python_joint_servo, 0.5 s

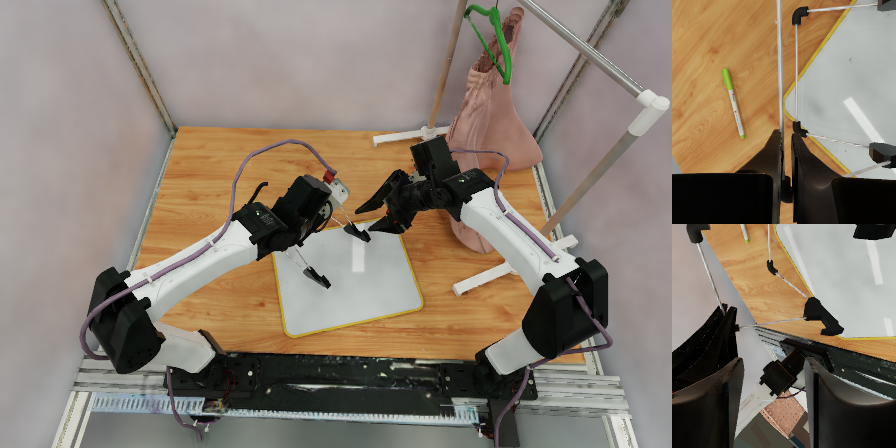R joints 27 88 77 -42 -27 68, 287 -36 235, 27 65 -71, -40 -59 -70, 39. L joints -45 79 67 -38 -24 12, 293 118 203, 70 -13 -70, -56 -70 -44, 4. Camera -184 13 963, 53 2 -85, 3 -100 -1
right.servo_j([0.475, 1.533, 1.345, -0.733, -0.477, 1.183])
right.gripper.move(0.039)
left.servo_j([-0.789, 1.381, 1.164, -0.657, -0.421, 0.216])
left.gripper.move(0.004)

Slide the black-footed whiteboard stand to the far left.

right.servo_j([0.427, 1.575, 1.283, -0.641, -0.645, 0.894])
right.gripper.move(0.040)
left.servo_j([-0.582, 1.563, 1.383, -0.631, -0.331, 0.307])
left.gripper.move(0.000)
